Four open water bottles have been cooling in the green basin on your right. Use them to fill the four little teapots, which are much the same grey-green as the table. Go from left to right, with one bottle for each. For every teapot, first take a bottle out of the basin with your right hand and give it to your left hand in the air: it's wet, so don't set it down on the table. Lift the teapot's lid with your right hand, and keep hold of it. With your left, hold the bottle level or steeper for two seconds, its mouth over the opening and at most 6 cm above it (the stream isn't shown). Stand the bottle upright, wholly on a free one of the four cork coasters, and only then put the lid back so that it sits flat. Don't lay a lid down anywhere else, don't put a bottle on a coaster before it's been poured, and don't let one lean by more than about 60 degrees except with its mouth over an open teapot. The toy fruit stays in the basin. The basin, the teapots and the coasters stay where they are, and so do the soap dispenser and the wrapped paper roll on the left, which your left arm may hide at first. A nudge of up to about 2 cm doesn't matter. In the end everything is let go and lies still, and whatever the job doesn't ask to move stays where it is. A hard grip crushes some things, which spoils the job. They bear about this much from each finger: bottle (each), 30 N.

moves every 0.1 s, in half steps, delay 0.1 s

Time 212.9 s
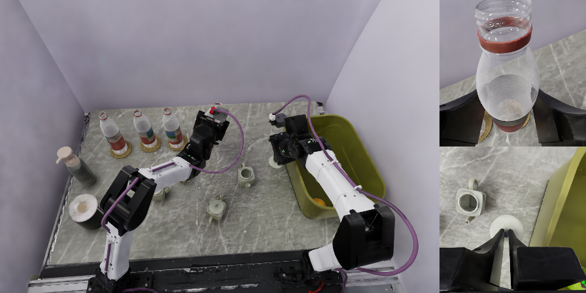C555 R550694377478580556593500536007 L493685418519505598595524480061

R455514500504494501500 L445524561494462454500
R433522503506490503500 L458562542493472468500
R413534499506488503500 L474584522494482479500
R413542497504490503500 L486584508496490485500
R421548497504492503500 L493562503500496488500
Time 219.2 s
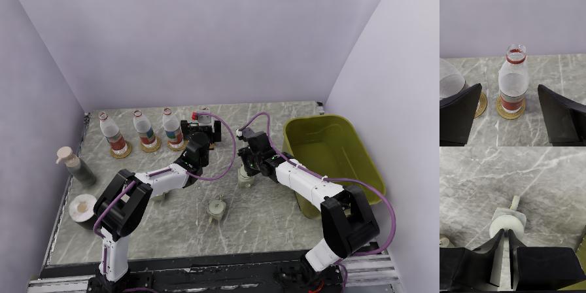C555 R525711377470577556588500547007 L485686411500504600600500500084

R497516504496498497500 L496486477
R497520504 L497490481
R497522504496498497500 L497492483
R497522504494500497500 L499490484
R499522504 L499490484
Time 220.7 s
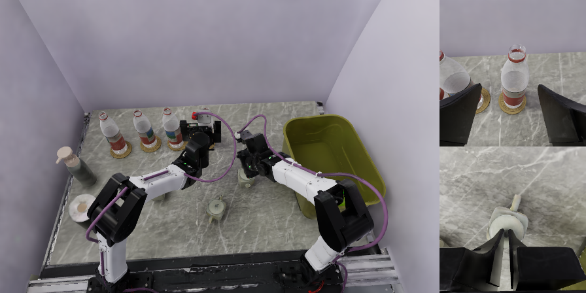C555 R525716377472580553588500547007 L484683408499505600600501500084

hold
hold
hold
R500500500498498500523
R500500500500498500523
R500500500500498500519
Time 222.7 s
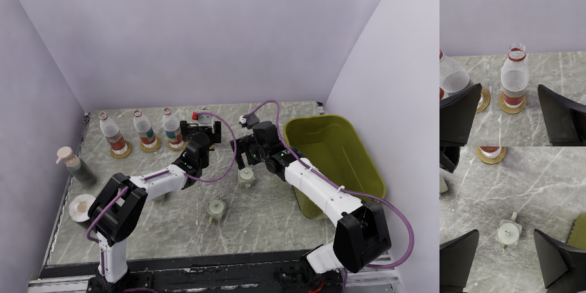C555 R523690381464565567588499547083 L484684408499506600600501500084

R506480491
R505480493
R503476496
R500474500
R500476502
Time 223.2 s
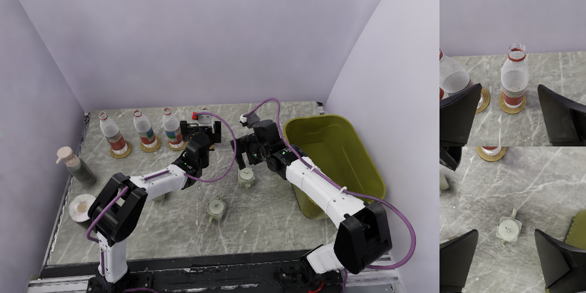C555 R524689379465566566588499547084 L484683408499505600600501500084

R497486504
hold
hold
hold
hold
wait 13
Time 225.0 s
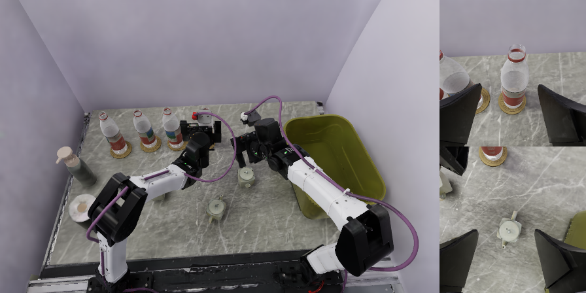C555 R523686379464565567588500548084 L484683408499505600600501500084

hold
hold
hold
hold
hold
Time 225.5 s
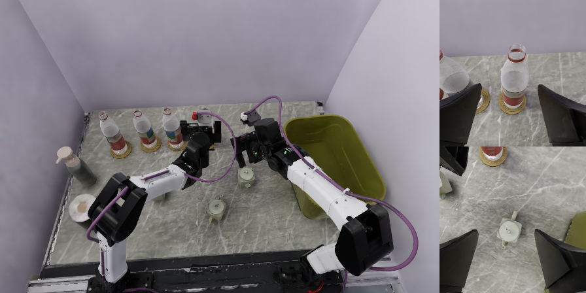C555 R523686380464565567588500548084 L484683408499505600600501500084

done
